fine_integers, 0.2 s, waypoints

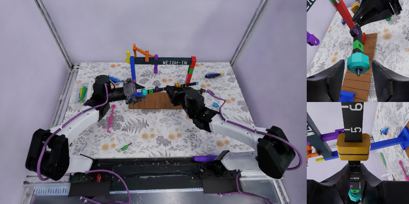R 335 -68 241, 93 28 -23, -25 2 -97, 16. L 303 58 255, 25 -96 -8, -89 -20 -40, 46. Camera -199 42 899, 57 -4 -82, -3 -100 2
33480,-6832,24135,-14654,11928,-8373,1594,30335,5803,25458,12719,-14940,16253,4580

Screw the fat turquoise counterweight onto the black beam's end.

33480,-6832,24135,-14654,11928,-8373,0,30260,5800,25675,12624,-14946,16275,4660
